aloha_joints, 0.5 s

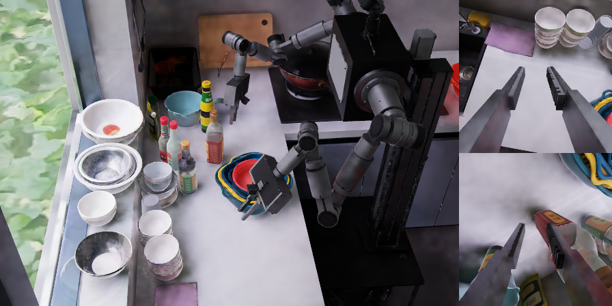R joints 146 -78 -119 -83 45 113 -118, 506 -189 176, 13 20 -97, 41 88 24, 27. L joints -110 -85 112 -143 6 129 -30, 516 412 296, 57 7 -82, 21 -98 6, 27. Torso joints 621. Base. Camera 630 1560 1569, -5 -74 -67, -100 6 0
[-1.925, -1.488, 1.956, -2.492, 0.112, 2.250, -0.532, 0.29, 2.545, -1.359, -2.078, -1.442, 0.785, 1.978, -2.064, 0.29, 0.621, 0.000, 0.000, 0.000]

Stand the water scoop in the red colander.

[-1.925, -1.488, 1.956, -2.492, 0.112, 2.250, -0.532, 0.30, 2.487, -0.925, -1.839, -1.591, 0.796, 2.038, -2.193, 0.29, 0.621, 0.000, 0.000, 0.000]
